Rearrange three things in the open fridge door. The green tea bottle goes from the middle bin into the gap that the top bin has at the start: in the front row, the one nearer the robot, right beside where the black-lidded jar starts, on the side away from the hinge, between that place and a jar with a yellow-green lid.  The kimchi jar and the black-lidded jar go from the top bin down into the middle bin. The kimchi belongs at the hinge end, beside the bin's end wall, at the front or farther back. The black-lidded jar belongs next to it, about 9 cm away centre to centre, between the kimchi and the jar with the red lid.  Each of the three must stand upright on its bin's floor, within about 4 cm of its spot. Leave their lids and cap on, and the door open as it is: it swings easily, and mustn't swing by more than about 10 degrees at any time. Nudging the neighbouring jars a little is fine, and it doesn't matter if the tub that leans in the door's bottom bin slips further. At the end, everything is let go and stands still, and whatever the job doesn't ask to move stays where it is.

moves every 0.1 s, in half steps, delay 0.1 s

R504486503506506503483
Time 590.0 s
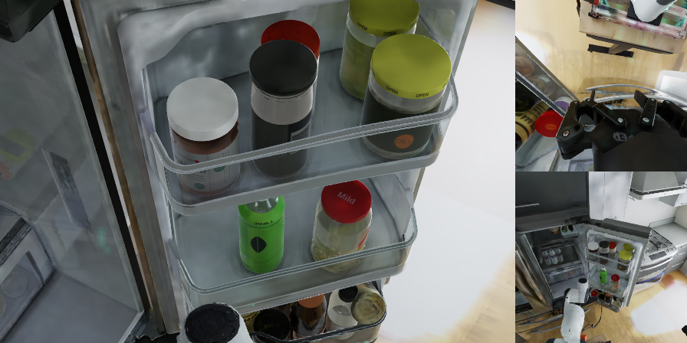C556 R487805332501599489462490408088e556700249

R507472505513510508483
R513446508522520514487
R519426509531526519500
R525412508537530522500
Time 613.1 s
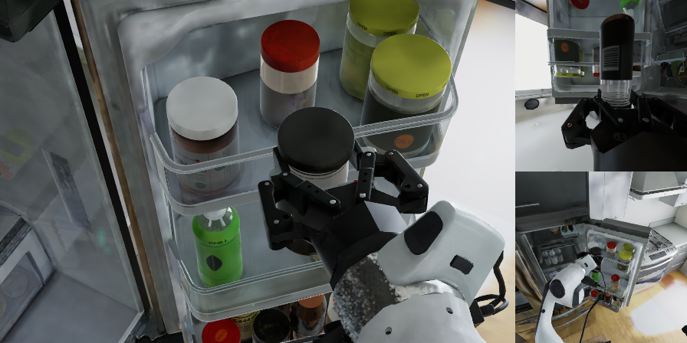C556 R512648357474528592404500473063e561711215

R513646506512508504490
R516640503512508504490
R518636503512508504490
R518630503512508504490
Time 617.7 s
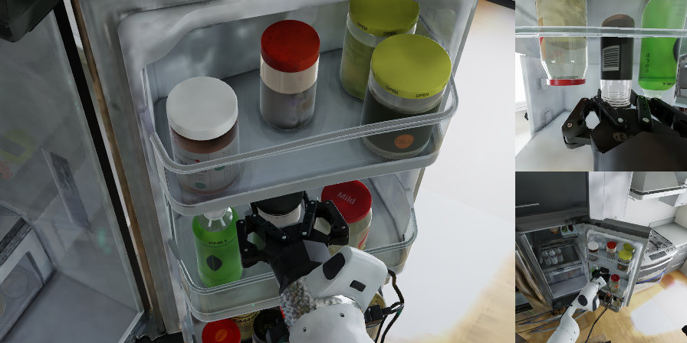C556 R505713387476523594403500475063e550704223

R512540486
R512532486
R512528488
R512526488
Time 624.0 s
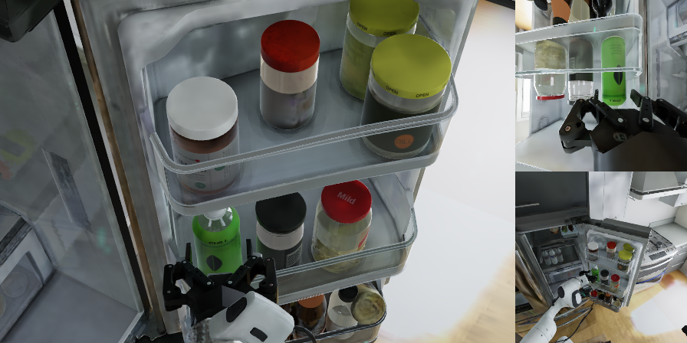C556 R487723374493538592400500493075e529712209

R490504533
R492502525
R492500521506498499500
R493500519506498499500
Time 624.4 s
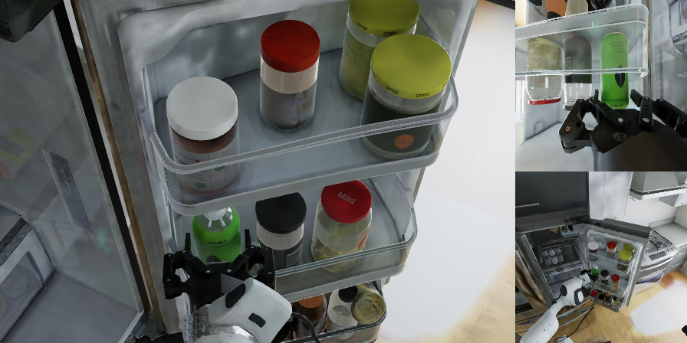C556 R486725379493538592400499492075e527710213

R494502521
R494502521
R494502521
R495500515
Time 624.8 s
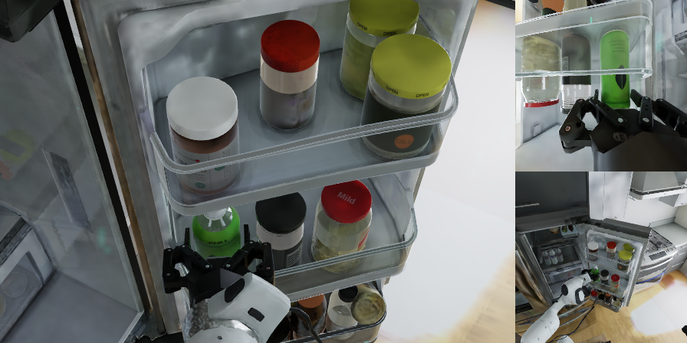C556 R486725381493538592400499493075e525709215

R496498510
R495496505
R495494503
R495494503
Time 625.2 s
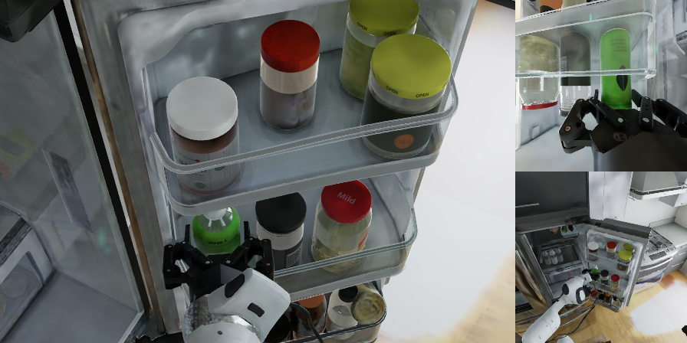C556 R486726382493538592400499493075e525709216

R495496503
R498498502
hold
hold
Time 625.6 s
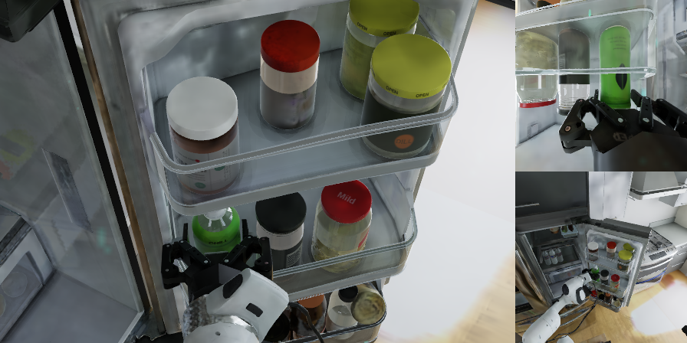C556 R485725383492536593400500492075e524708216

hold
hold
hold
R502502498500500500460
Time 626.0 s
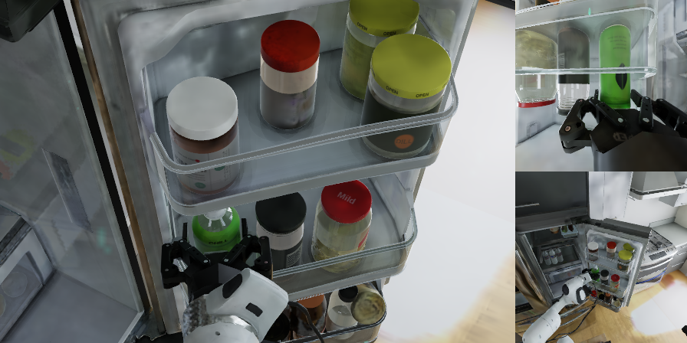C556 R485725383492536593400500491075e524708217

R502502498500500500460
R502502498500500500460
R502502498500500500460
R502504498498500500460
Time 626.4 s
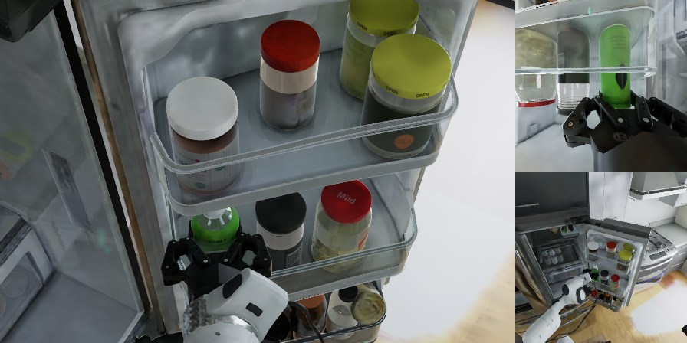C556 R485725383492536593400500491058e524708217

R502504498498500500460
R502504498498500500460
R502504498
R502504498
R502504498
R502504498
R505488493506500501490
R508472487512500504490
R512460480519500505490
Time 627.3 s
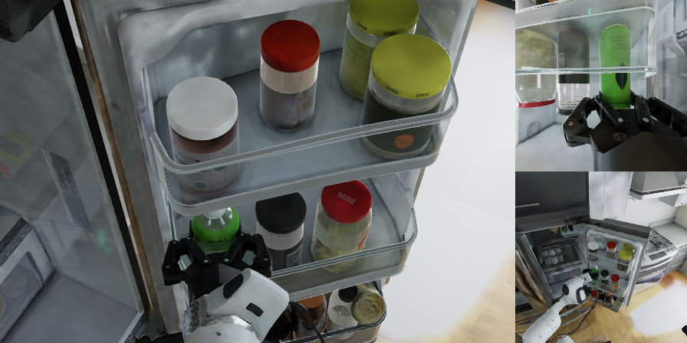C556 R485725383492535593400500491057e524708216

R512448474527500507490
R513440470533500508490
R512432467539502509490
R508428465541502507490
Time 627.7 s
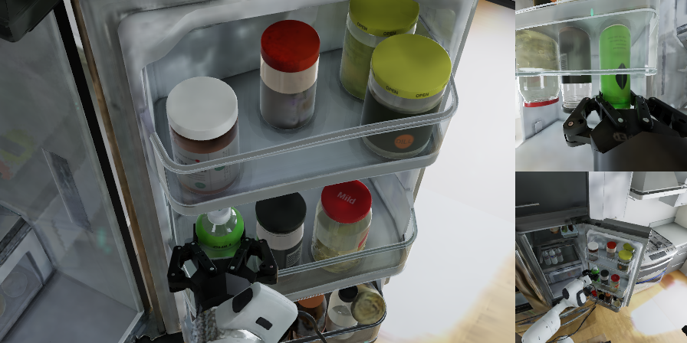C556 R487723381490528595401497490057e523710214

R506428464541504507490
R507424461541504507490
R507420457543504509490
R511406449539504509490
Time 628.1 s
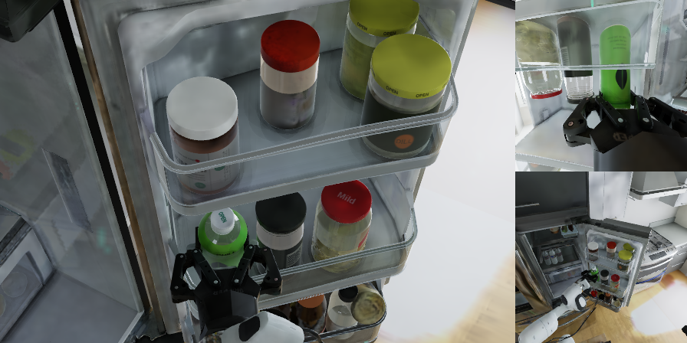C556 R488718377489511599401495489057e515715210

R512394443535504508490
R513384437527502507490
R511376435523502506490
R512376431519500505490
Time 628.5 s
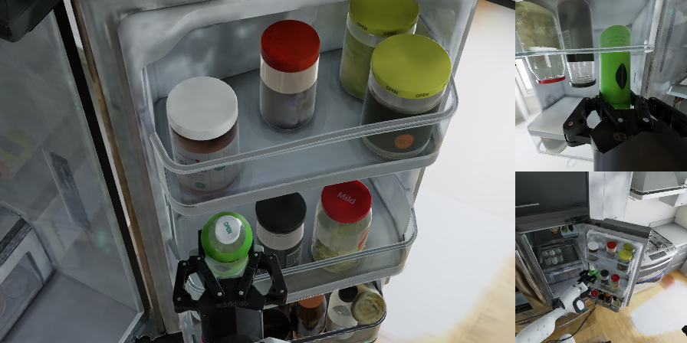C556 R490710372490501599401495490057e512720205

R512380429514500502490
R522382416502498498490
R532382406493498495490
R544368406487496494490
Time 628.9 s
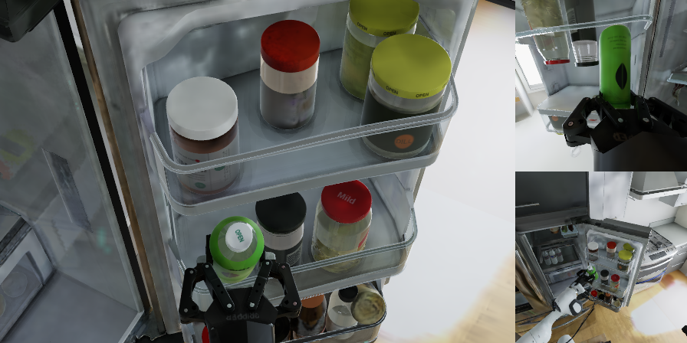C556 R494699363491500600401493491057e521724197

R552356409485494491490
R537380435491494492490
R536364465495494493490
R537352494495494491490
